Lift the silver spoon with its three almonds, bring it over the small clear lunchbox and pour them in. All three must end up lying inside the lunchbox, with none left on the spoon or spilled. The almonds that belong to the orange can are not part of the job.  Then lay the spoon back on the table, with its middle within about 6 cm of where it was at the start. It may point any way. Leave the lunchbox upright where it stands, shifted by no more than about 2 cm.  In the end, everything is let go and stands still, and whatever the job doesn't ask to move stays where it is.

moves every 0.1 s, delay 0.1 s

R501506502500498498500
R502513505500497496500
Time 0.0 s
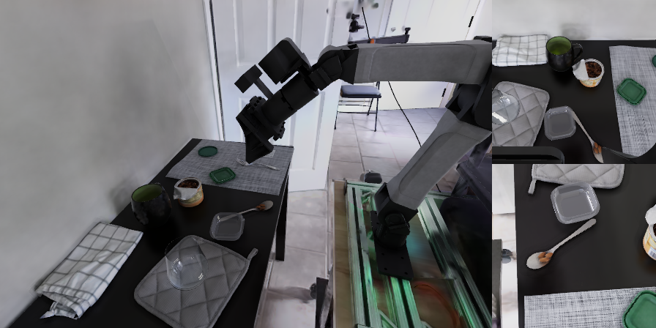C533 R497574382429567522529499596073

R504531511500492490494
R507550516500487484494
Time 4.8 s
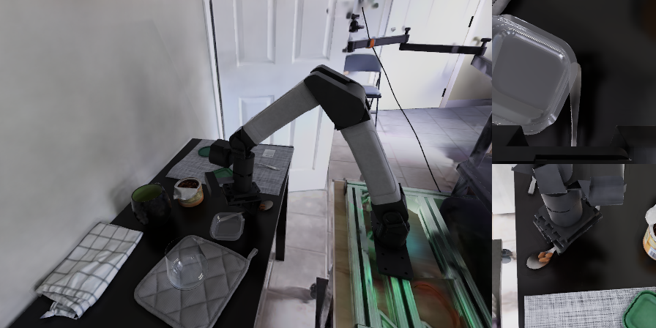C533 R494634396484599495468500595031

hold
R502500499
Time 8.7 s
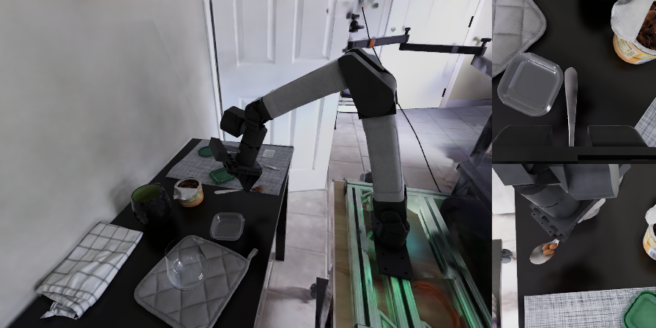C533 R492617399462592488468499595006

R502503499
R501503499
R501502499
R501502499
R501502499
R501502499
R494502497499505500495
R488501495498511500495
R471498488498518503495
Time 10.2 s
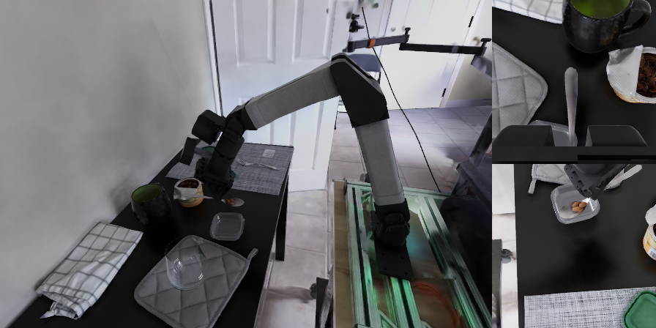C533 R465612384443582498496499600006

R439462484501509550495
R475470491501504546495
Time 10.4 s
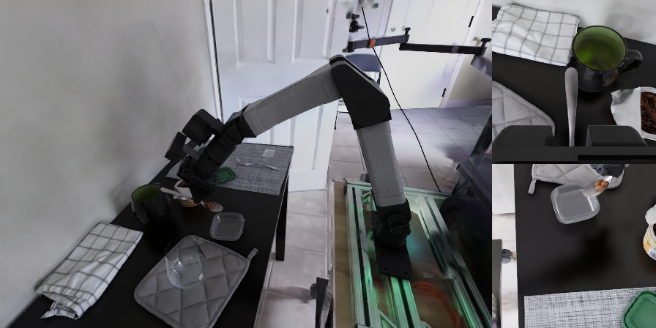C533 R456611379428569501500499600006

R491461496503502544495
R494446501504501546495
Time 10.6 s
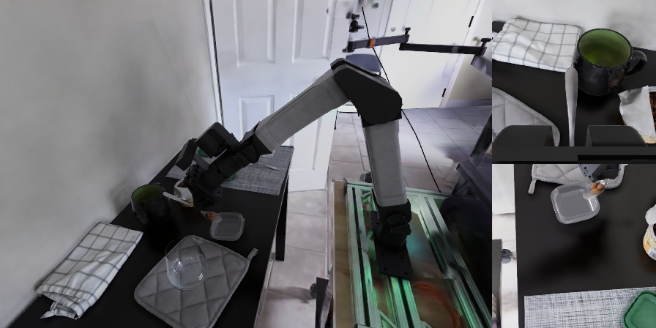C533 R459615378420560502502499600006

R493437501504500547495
R497435501503499548495
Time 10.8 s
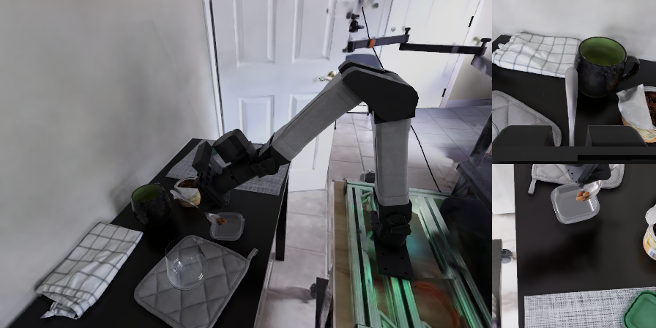C533 R461612377411545503502498600006

R502438502503499547495
R510451501502499542495
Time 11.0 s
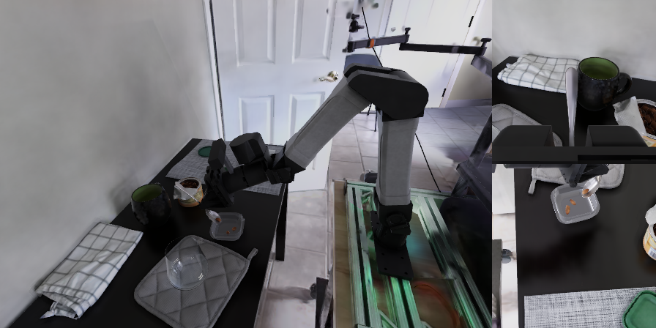C533 R463609377404528503503497600006

R514459500501499538495
R513484499499499523495
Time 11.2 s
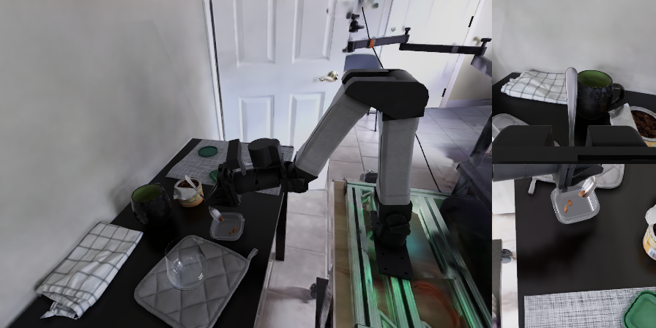C533 R466605377401513504504497600006

R512511500497500509495
R507512499497499503495
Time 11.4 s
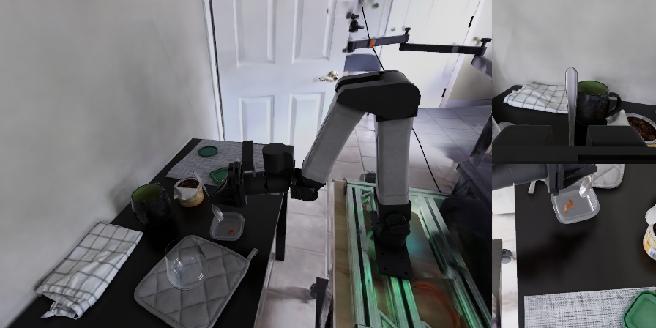C533 R469607377400507504504498600006

R502505500498499502495
R499495500499499504495
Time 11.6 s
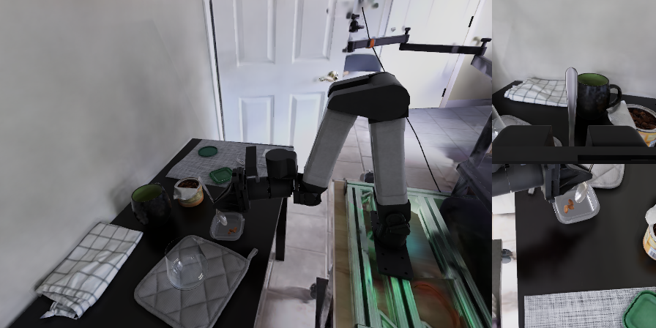C533 R470610377400509504504499600006

R497492501499499504495
R498495501499500503495
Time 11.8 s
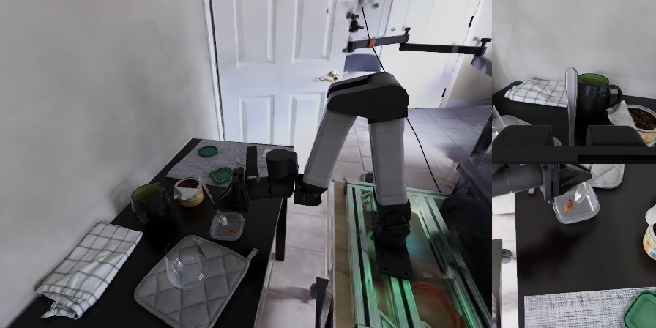C533 R470609377400507504504499600006

R498497501
R498498500
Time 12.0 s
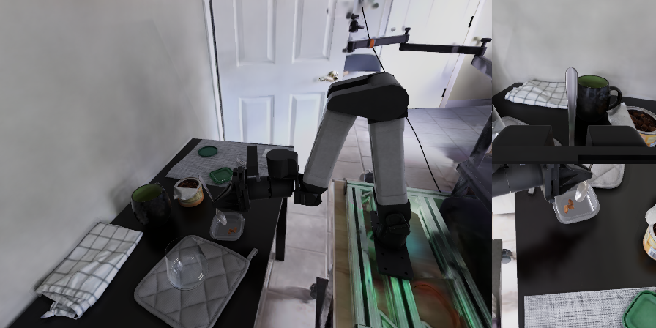C533 R470608377400506504504499600006

hold
hold
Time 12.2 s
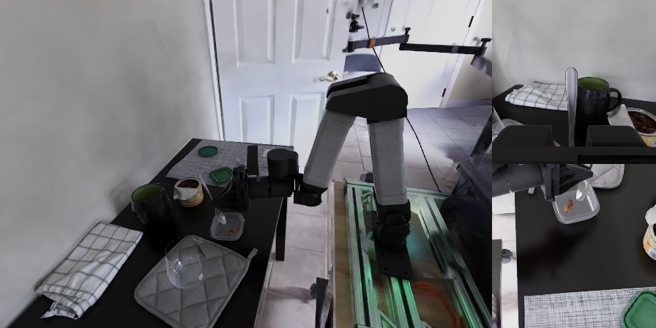C533 R470608377400505504504500600006

hold
hold
